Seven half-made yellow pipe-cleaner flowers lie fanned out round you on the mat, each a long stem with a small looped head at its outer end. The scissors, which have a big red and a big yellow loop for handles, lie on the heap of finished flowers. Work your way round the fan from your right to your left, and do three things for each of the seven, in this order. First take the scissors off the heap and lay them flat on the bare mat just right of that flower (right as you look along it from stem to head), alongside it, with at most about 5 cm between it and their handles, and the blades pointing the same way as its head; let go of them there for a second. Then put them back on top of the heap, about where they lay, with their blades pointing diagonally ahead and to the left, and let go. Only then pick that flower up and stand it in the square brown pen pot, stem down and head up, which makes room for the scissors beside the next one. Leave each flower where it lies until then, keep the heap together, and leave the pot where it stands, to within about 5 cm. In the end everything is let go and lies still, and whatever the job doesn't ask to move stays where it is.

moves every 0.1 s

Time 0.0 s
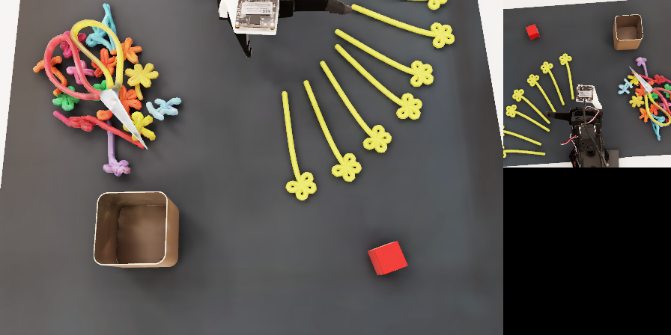C576 R506627315502590457401507510116

R497498496501508498460
R494498493502514496460
R492497492502518495460
R492496491501518495460
R491496492502518495460
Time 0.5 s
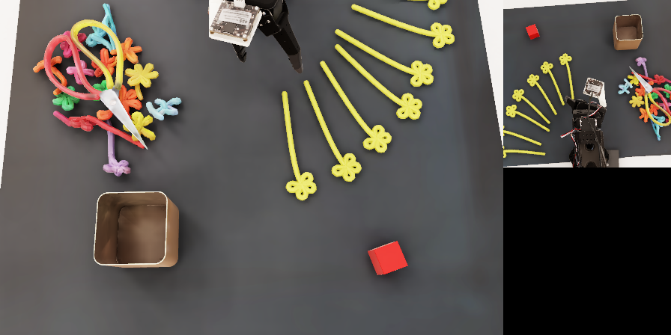C576 R504625311498592460408514536054

R491497492502518495464
R491497492502518495480
R490497493501518496491
R489497493501518496500
R489498492501518496500
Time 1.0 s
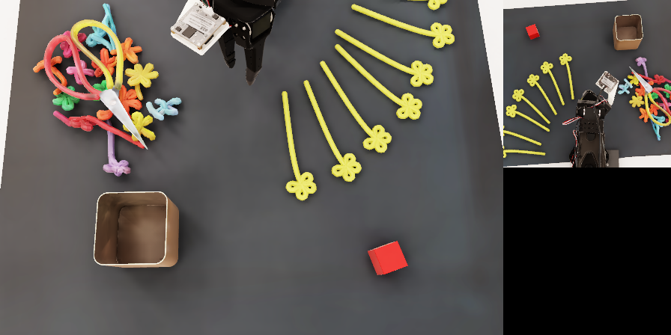C576 R499623307494593463426520564026

R489498492501518496500
R488498493501518495500
R488498494501518496500
R487499494501518496500
R487499494501518496500
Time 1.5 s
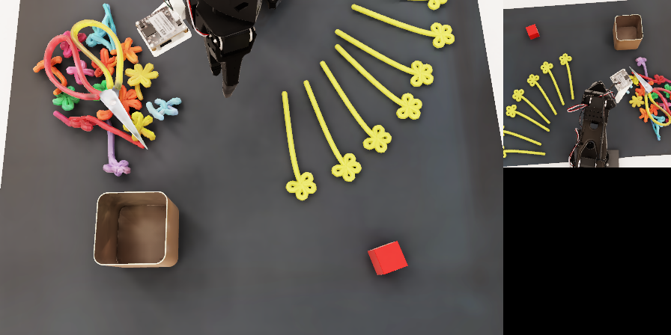C576 R494621303490594468453525585026

R487499494501518495500
R486499494501518496500
R486500495501518496500
R486501495501519496500
R486501496501518496500
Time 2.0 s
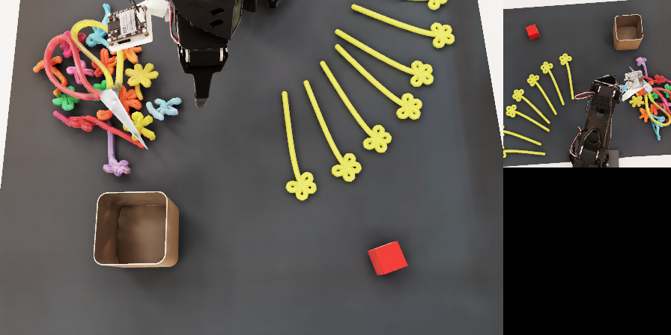C576 R487620300488595473487526596026

R485502497502518496500
R485502496502518496500
R485503497502518495500
R485503498502518495500
R485504499503518495500
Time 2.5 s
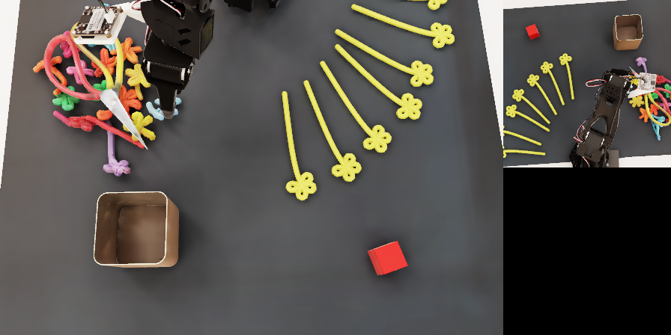C576 R480620297487596477521525594026

R485505500503518495500
R484505500503518495500
R484505500503518495500
R486505501503517495500
R488504502503514496500
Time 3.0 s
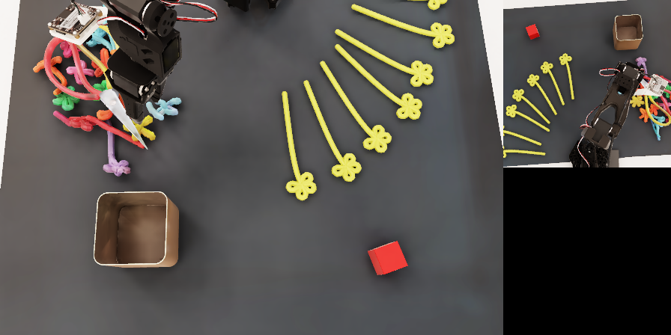C576 R472621295488598484551520583026

R490504502502511497500
R494503503502506498500
R495503503502506498500
R493503503502508498500
R493504503502508497500
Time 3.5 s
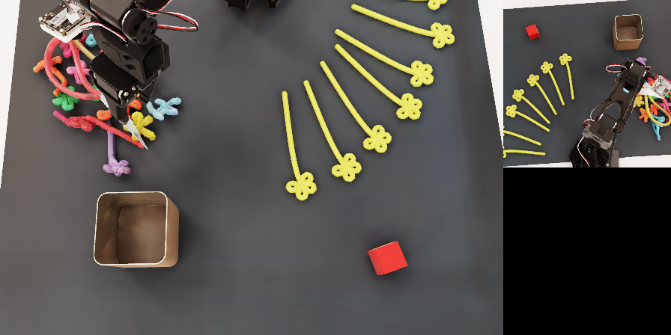C576 R469622295489598486563518576026

R493504503502508497500
R494503503502507498500
R497502503502504498500
R499502503
R499503503
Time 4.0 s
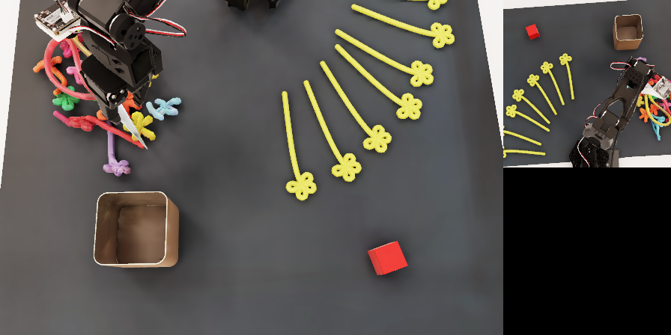C576 R467622295490599488569516571026

R499503504
R499503503
R500503503
R500502502
hold
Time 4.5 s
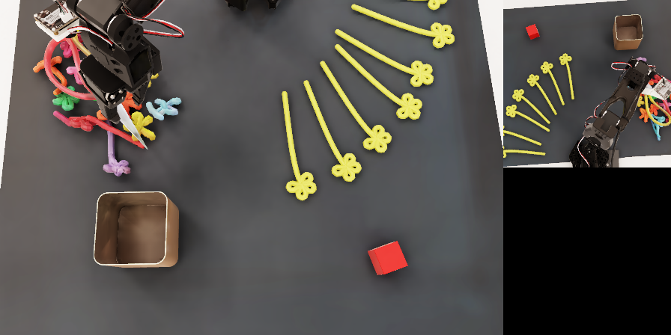C576 R467622295490599489569515570026

hold
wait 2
R494505504503503498500
R488510508506506495500
R487512508506506494500
R490511506504504496500
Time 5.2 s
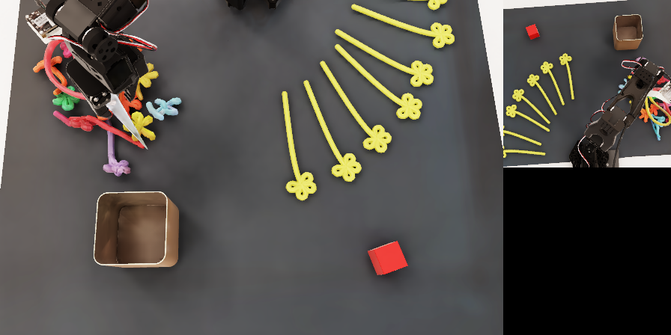C576 R463627298497600497576504565026

R492509504503504497500
R494507503502503497500
R497506501
R499506500
R499507500
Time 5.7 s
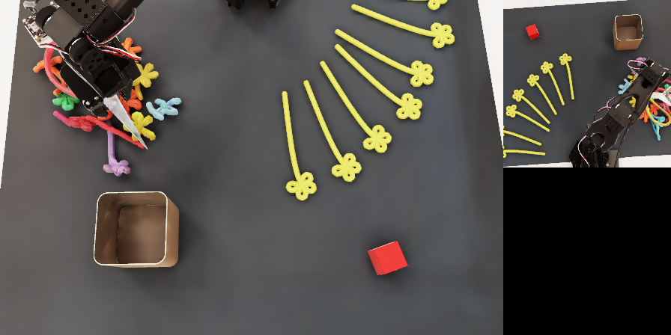C576 R461630299500600501578500562026

R499508499
R498505498
R497502497
R497501498500499500475
R498500499499499501475
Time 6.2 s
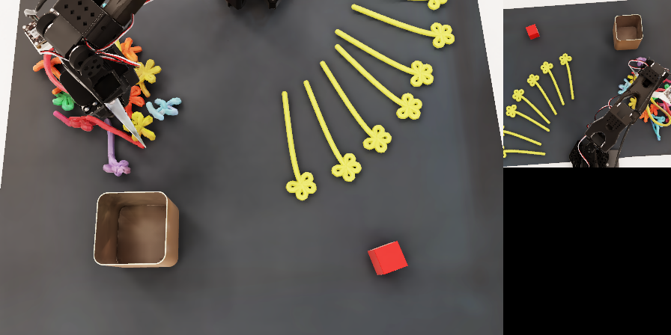C576 R460632299499600500578500562014

R500501500500500500486
R499500499500500500488
R499499499499500501488
R500500500500500500488
R500493499
R500486498499499501490
R501481497
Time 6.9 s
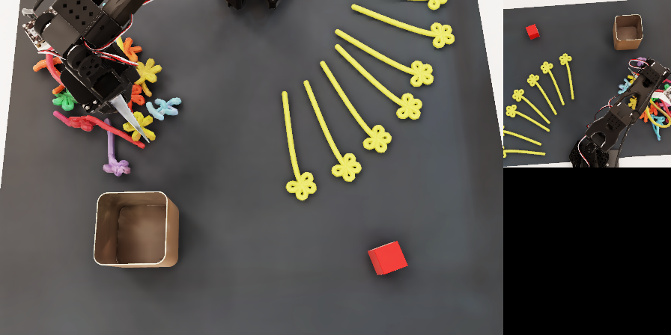C576 R461632300502600503578497562013

R501475494498499502490
R504476490497499503490
R508480488497499503490
R506487492
R502494496
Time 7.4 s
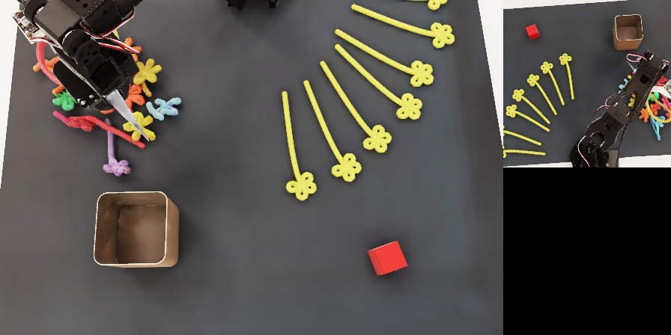C576 R462623297500600501577499564013

R501496497
R501496498
R501497498
R501497498
R501498498
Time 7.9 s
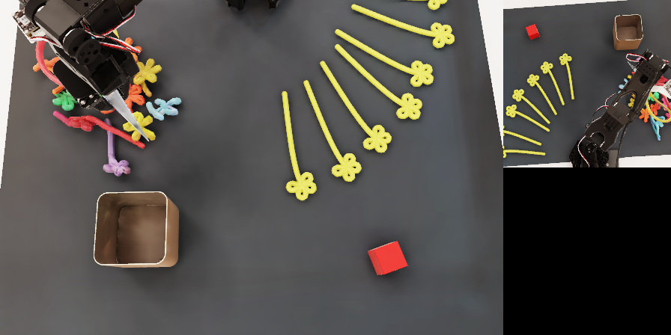C576 R462622297500600500577500564013

hold
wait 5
R507501495500503500490
R514502490500507500490
R520503486499508500490
R522504484499510500490
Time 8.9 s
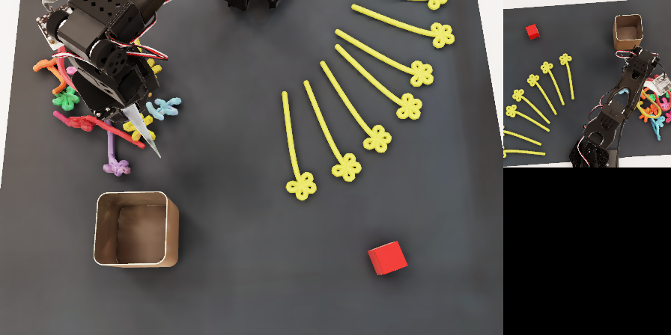C576 R469622292499600499584502554013

R524504482499510500490
R524503482499510500490
R524504483499510500490
R524503484499510500490
R525505484499509499490
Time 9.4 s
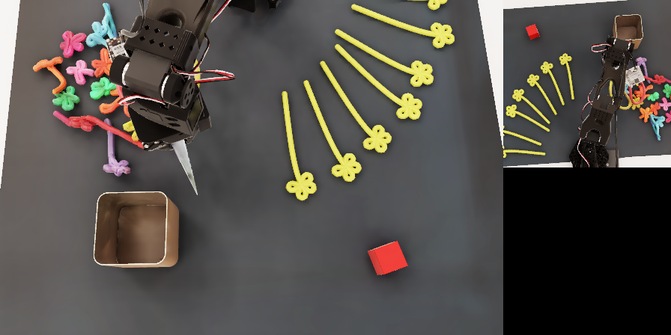C576 R481623285499600498593502537013

R525506485500509499490
R524509486500509499490
R524512487500509499490
R521517490502508499490
R516517492501505499490
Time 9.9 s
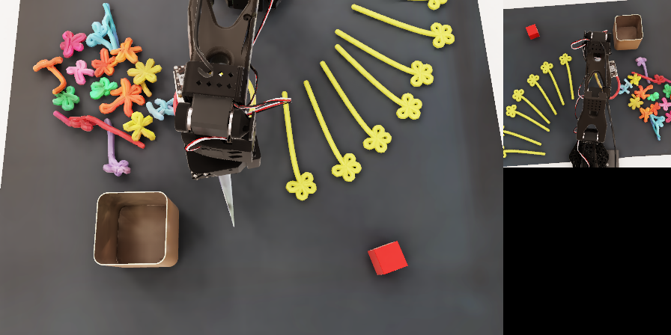C576 R494628278500600498598501519013

R510515495501504499490
R505514497
R502514498501500500490
R501513500
R500511501502500500490
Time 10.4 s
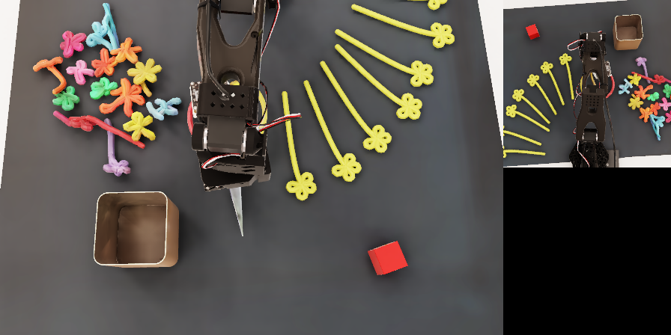C576 R496633276500600498599500517013

R500510501
R500511501
R500511501
R500511501
R500508501
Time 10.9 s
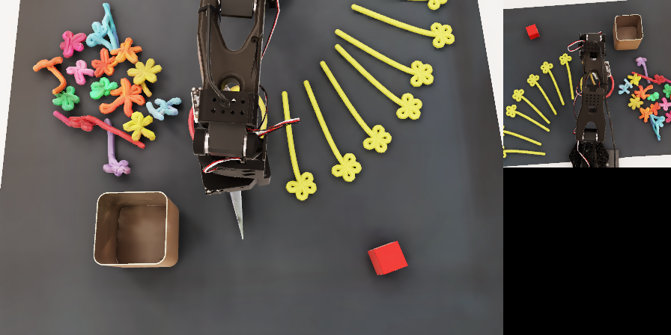C576 R496635275500600497599501517013

R500505501
R500505501
R500504501
R500504501
R500505501
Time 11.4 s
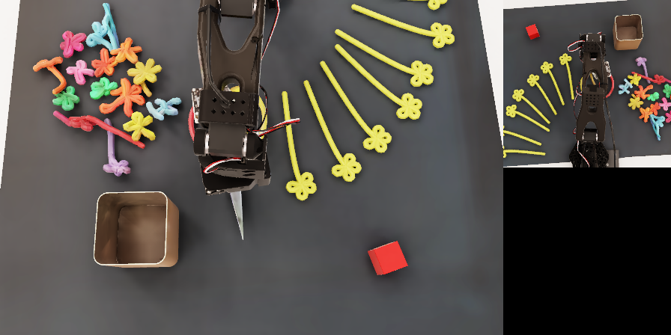C576 R496636275500600497599501517013

R500503501
R500502500
hold
hold
R500502502
R500501501
hold
hold
R500502502
R500501501
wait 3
R500501501501500500514
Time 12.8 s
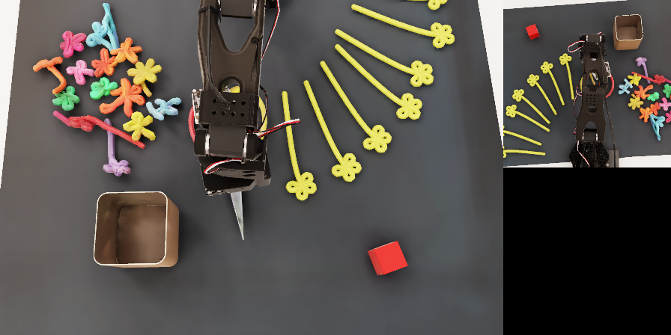C576 R496636275500600497599501517013

R499500501501500500513
R501495501501500500511
R502488501
R503483501
R503479499
